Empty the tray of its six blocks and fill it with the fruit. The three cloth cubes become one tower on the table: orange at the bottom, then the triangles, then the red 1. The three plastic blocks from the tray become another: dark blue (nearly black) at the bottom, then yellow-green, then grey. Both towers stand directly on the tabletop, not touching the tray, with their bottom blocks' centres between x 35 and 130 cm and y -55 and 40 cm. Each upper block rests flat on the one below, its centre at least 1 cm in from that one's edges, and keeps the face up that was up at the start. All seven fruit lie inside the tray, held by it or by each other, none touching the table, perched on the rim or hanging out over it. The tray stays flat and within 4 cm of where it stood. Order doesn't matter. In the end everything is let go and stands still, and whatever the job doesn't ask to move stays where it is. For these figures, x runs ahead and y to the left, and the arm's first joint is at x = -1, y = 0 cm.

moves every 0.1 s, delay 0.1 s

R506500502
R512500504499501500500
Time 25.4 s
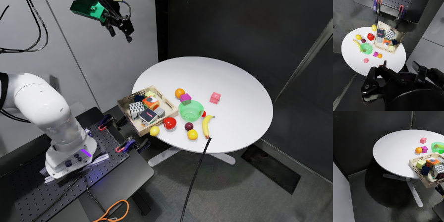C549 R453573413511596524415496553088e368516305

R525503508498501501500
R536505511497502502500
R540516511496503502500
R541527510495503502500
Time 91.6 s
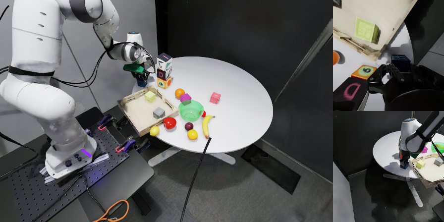C549 R454678475501600500406501535046e422533395

R498509504501504501490
R498509503501504501490
R497509503500503501490
R497508502500503501490
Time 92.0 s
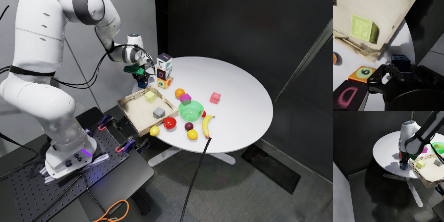C549 R455681475501600500407501536046e423535396

R497504503500503501490
R497502503500503501490
R497499503501503501490
R497498503501503501490
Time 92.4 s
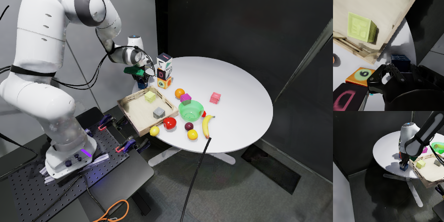C549 R454683475501600500407501537046e423536397

R497498502500503501490
R497499501500503501490
R497499501
R497499500
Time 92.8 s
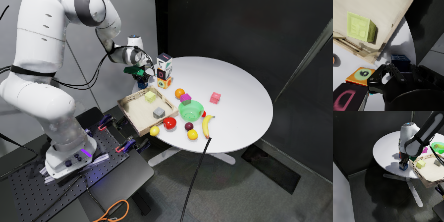C549 R454683476501600500407501538046e423536397

R498499500
hold
hold
hold
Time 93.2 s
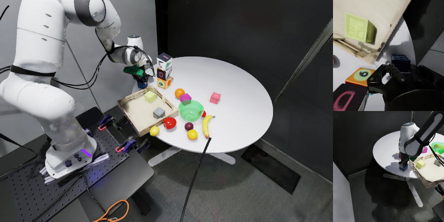C549 R454683476501600501408500539046e422537397

hold
R500502500
R501504502501499500490
R501506502
R501508502
R501507502501499500533
R501506503501499500533
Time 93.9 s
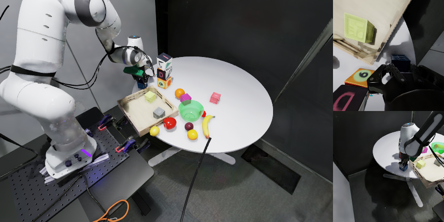C549 R454683476500600500408500539046e423537397

R502504503501499500533
R502503504501499500526
R502503503501499500517
R501503502501499500508
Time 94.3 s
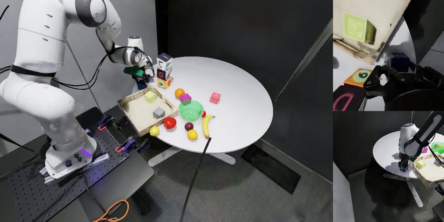C549 R454684476500600500408500539078e423537398

R501503501
R501502501
R501501501
hold
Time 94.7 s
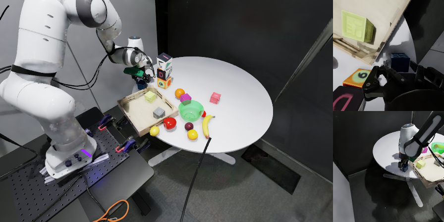C549 R454685476500600501408500539078e423538398

hold
hold
hold
R498495494498500501500
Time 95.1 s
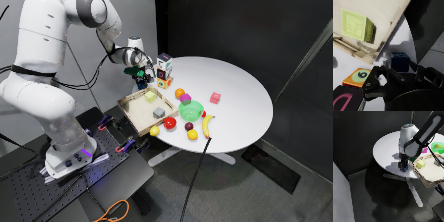C549 R454685476500600501408500538078e423537398

R495490488496500502500
R495477487495501502500
R495463486495502502500
R501448477496505502500
R506438467497509501500
R512448454497510501500
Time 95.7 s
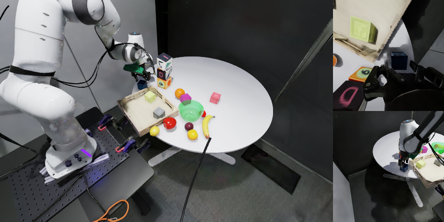C549 R455676475499600499409500541078e422533394

R514460444498511501500
R514473440498511501500
R514484439498511501500
R515490442499510500500
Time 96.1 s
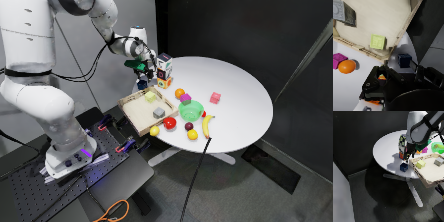C549 R462667462499600498414500550078e421524385

R515492445500510500500
R508493460501507500500
R507497465502506499500
R506500470502506499500
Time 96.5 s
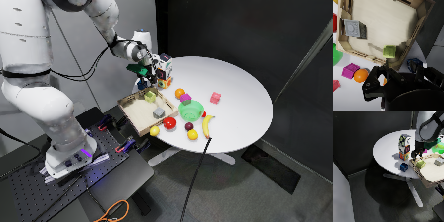C549 R468667450499600498418500557078e422521380

R506503471502505499500
R506503473501505499500
R504501478501504499500
R500502485
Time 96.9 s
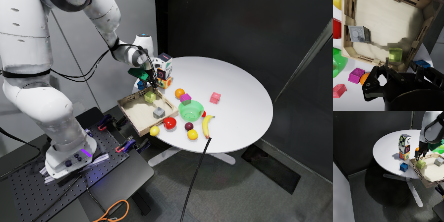C549 R472670444500600500421500561078e423521379

R497503490
R495505493
R495507494
R496509495
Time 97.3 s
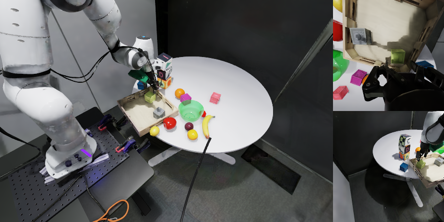C549 R472671443501600500422500562078e424521379

R496510496500502501500
R496510496
R497507497
R497503498
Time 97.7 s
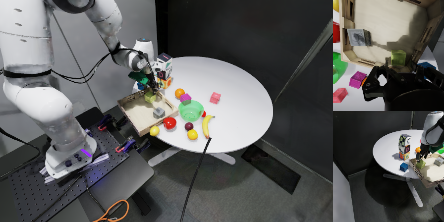C549 R472674442500600500422500563078e424522380

R498501499
R498499499
R498499499
R498499499
R498499499
R498499499
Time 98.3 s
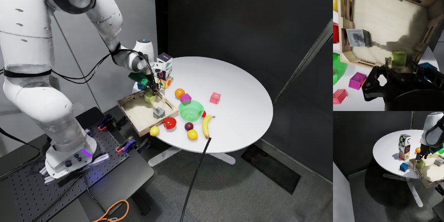C549 R472674442500600500422500563078e425522380

R498499499
R498499499
R498499499
R498499499
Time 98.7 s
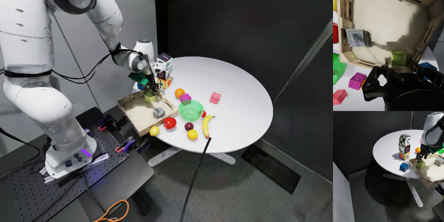C549 R471674442500600500423500563078e425522380

R498499499
R499499499
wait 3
R501504501501497499500
R501509503501494499500
R501515502501494499500
R502520501500495499500
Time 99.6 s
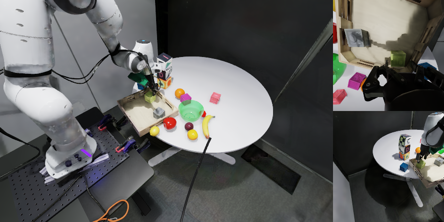C549 R471675442500600502422499562078e425523381

R503524501500496499500
R504527501499496500500
R503525501499496500500
R504522501499496500500
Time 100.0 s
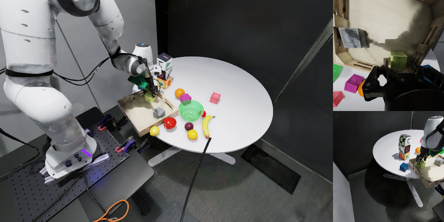C549 R470680441501600502421499562078e427525383

R505517502499496500500
R505512503499497500500
R505509504499497500500
R506507504499497500500
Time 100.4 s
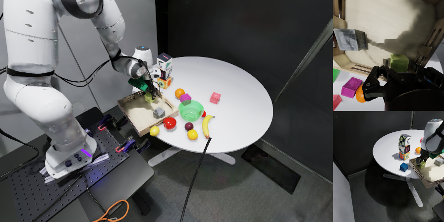C549 R469683441500600501421500562078e428526384

R506507504499497500460
R505507504499497500460
R505507504499497500460
R505507503499497500460
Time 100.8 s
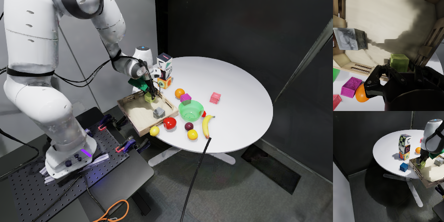C549 R470683441500600501421500561057e428527384

R504505502499497500460
R503503500499498500460
R502503500499499500460
R502503499499499500460
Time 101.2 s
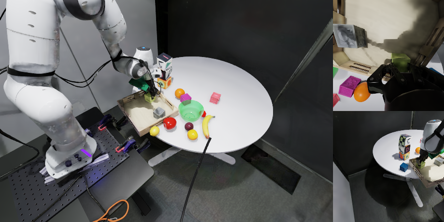C549 R471683442501600501420500560046e428528385

R501503499499500500460
R501503499
R501503499
R501503499
R501503499
R497498494497500502490
R494492490496500503490
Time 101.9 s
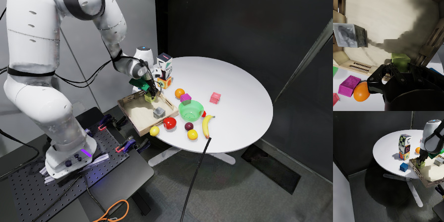C549 R471683442500600501419500559046e428527385

R493478489495499503490
R492464489496498503490
R489446501497495502490
R486431512499493501490
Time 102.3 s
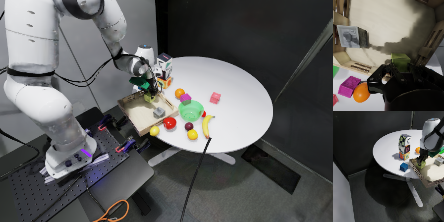C549 R470679441498600497418500558046e427525383

R481437524500492500490
R476449532500493500490
R474464535500493499490
R478478526499495500490
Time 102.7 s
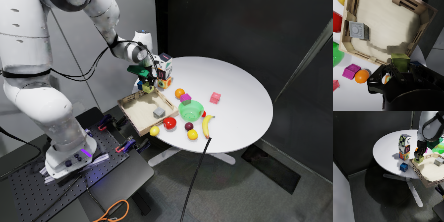C549 R466664451498600498414499550046e422520379

R480487528499496499490
R481492531500497499490
R480495539500497499490
R482497533
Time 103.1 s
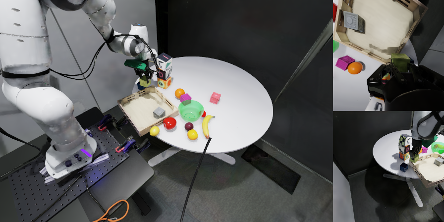C549 R462662461498600499411499545046e420521381

R482501535500498499490
R484503533500498499490
R486504532500498498490
R487504529500498498490
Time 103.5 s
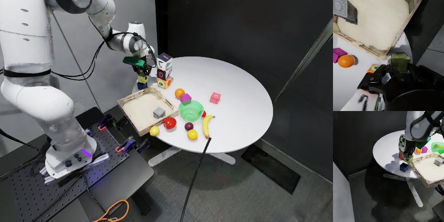C549 R458663471499600501409499541046e420524385

R488503525
R490505516
R492506509
R494507504499501500490
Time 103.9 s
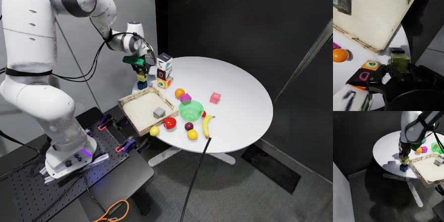C549 R456665477500600501408499539046e421527389

R495507502
R495506502
R495505503
R495505503500500499490
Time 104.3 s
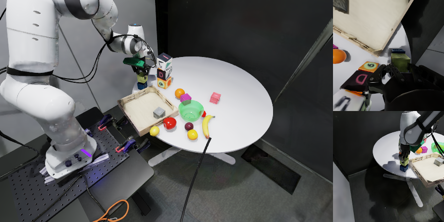C549 R456669476499600500408499539046e421529391

R495502504
R495500504
R495498504
R495496504
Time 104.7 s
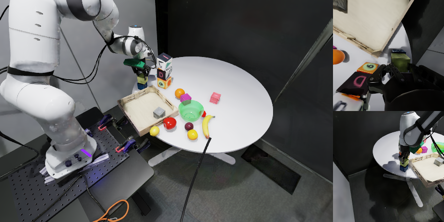C549 R456670476499600499408499538046e422530392

R495496504
R495496503
R496497501
R498497499
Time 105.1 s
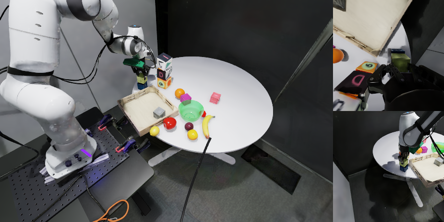C549 R455670478499600500407499538046e421530392

R500497498
R502497496
R502497496
R501498496
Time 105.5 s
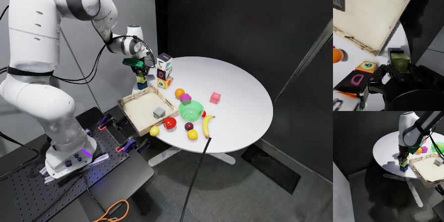C549 R455670478500600500408500539046e421530392

R500498496
R499499497
R498500498
hold
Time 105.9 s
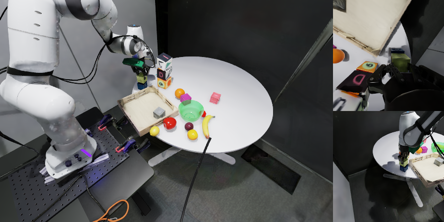C549 R455669477500600500408500539046e421530392

hold
hold
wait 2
R500502500501500500490
R500505499502500499490
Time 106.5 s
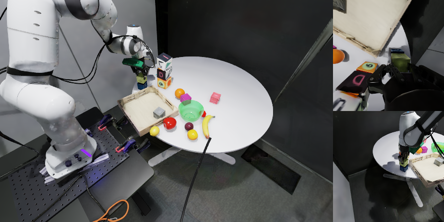C549 R455669477500600500408500539046e421530392

R499507498
R499508498
R499506499500500500533
R500504501500500500533
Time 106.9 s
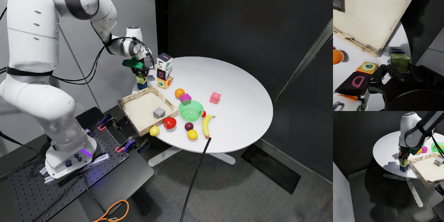C549 R454671476501600501408500539046e420530392

R501502502500500500533
R501502502500500500526
R501502502500500500517
R501502502500500500508
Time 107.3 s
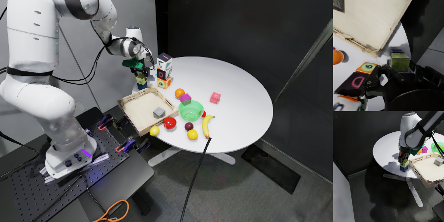C549 R454671476501600501408500539078e420530392

R501502502
R501502502
R501502502
R501502502
R501502502
R501502502
R501502502
R498498496498500501500
R496493490495500502500
R495479488495498502500
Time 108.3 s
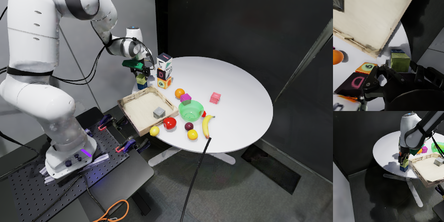C549 R454671476500600501408500539078e420529392

R495466488495497502500
R501453478496489502500
R506445467497482502500
R512452455498478502500
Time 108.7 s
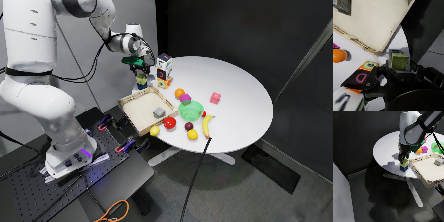C549 R455663475500600498405501533078e420526388

R515462445499477503500
R512473444499479503500
R510481443499479503500
R508485445500479503500
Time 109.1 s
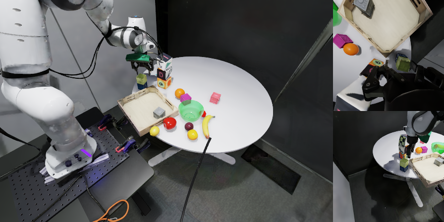C549 R463655463500600498401501514078e419519379

R507487450501480502500
R509489451502480502500
R510490451502479501500
R509491454502480501500
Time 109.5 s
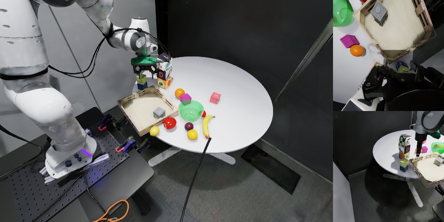C549 R468653450500600497400500495078e419515372

R510492453503480501500
R511492452503479501500
R510492454503481501500
R511493453503481501500
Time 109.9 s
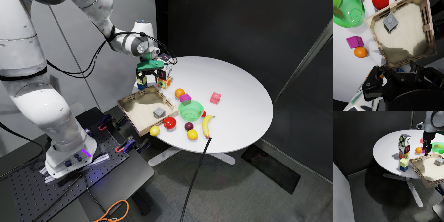C549 R474653437500600498403500476078e419513366

R512493453503480501500
R511494456503481501500
R511497455503481501500
R511500454503480501500
